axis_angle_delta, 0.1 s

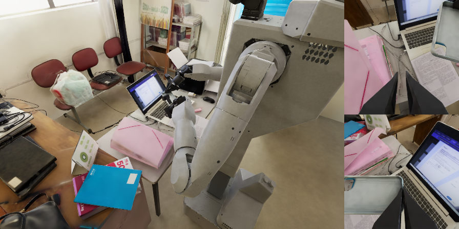R 578 -102 206, 39 64 -66, 85 -53 -1, 3. L 433 89 190, 60 -14 -79, -24 -97 -1, 18. Camera -76 785 939, 42 -62 -66, -82 -57 1

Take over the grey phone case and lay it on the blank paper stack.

right position: -0.3 -3.6 0.2; rotation: -0.34 -0.02 -0.94 2.6; gripper: 0.0
left position: -2.7 -0.2 -3.5; rotation: -0.04 0.55 0.83 7.5; gripper: 1.7
